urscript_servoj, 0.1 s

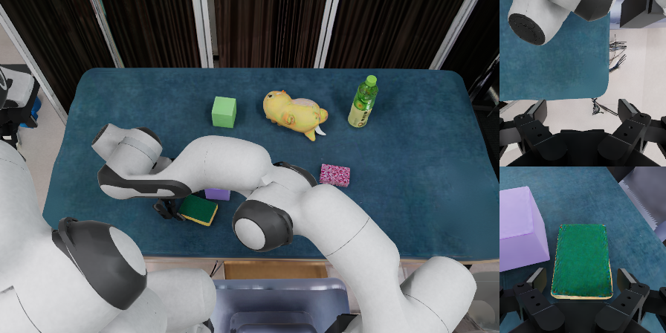R joints 47 73 25 -47 -29 75 130, 350 252 25, -21 -61 -76, -95 31 1, 85. L joints 11 -25 28 -127 11 104 78, 313 553 391, -1 -2 -100, -100 -3 1, 85. Camera -165 51 1151, 50 2 -87, 5 -100 0
servoj([0.8260, 1.2661, 0.4277, -0.8239, -0.5041, 1.3160, 2.2761]) # right
rq_move(0) # right
servoj([0.1947, -0.4320, 0.4916, -2.2246, 0.1926, 1.8152, 1.3582]) # left
rq_move(0) # left

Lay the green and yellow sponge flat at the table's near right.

servoj([0.8327, 1.2738, 0.4242, -0.8122, -0.5059, 1.3179, 2.2829]) # right
rq_move(120) # right
